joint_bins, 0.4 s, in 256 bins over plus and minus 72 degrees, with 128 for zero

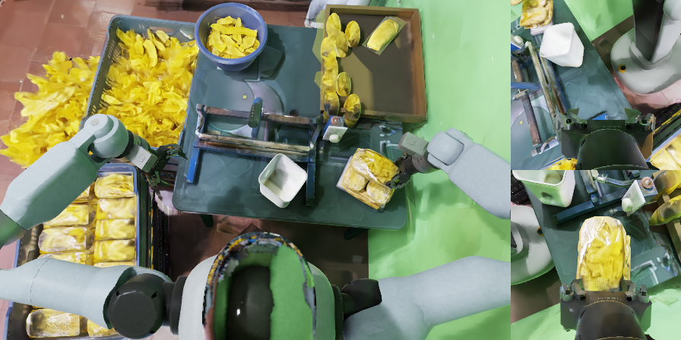R joints 82 35 -150 101 60 -18 -36, 397 -403 185, 6 12 -99, 91 -42 0, 73. L joints 132 8 -94 -115 -15 -4 68, 349 249 242, 2 -38 -93, -84 49 -22, 90. Camera 47 9 1297, 29 1 -96, 6 -100 1

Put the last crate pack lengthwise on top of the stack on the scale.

109 124 139 122 124 129 134 82 128 128 128 128 128 128 128 223
